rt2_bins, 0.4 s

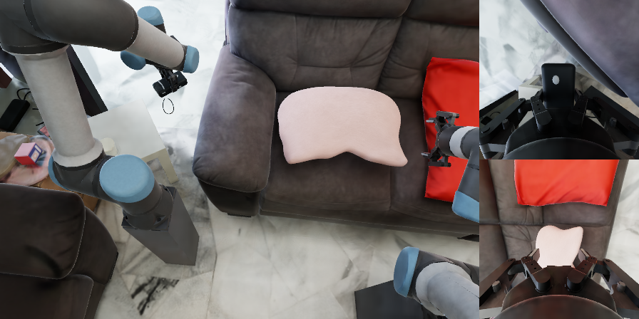R 374 -287 774, 59 13 -80, -78 -17 -61, 85. L 477 587 621, 0 0 -100, -60 -80 0, 62. Camera -225 84 1492, 46 15 -88, 29 -96 -1

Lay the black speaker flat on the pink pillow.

0 128 128 128 128 128 128 0 134 46 156 128 128 128 189
